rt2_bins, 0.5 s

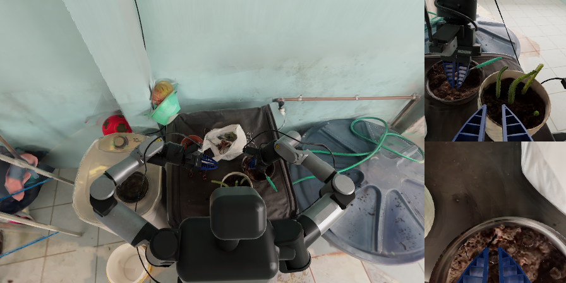R 414 -166 74, 9 46 -88, 98 -21 -1, 9. L 345 22 244, -16 -92 -36, -99 13 11, 15. Camera -123 40 1205, 52 -1 -85, -4 -100 -1

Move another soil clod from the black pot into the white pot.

0 76 129 198 125 128 141 247 128 128 128 128 128 128 218
